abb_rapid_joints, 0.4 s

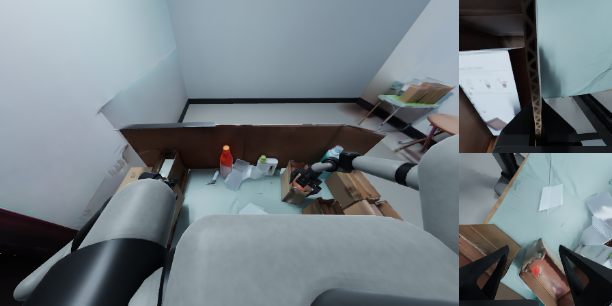R joints -34 62 -54 -80 -17 -36 -61, 386 -295 271, -23 29 -93, 81 59 -1, 89. L joints 21 53 8 -119 44 81 0, 316 358 201, 0 1 -100, -15 -99 -1, 3. Torso joints 680. Base. Camera 64 59 863, 69 0 -72, 1 -100 1
T_ROB_R: MoveAbsJ [-33.7,62.3,-54.1,-79.6,-17.4,-36.1,-61.1], vmax, fine, tool0;
T_ROB_R: g_MoveTo 89.2;
T_ROB_L: MoveAbsJ [21.3,53.3,7.7,-118.6,43.7,81.3,0.2], vmax, fine, tool0;
T_ROB_L: g_MoveTo 2.7;
Set_torso [680.0];
Set_base [0.0,0.0,0.0];

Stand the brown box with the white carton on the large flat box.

T_ROB_R: g_MoveTo 89.6;
T_ROB_L: MoveAbsJ [18.1,51.5,8.3,-111.3,43.6,80.6,-1.1], vmax, fine, tool0;
T_ROB_L: g_MoveTo 0.0;
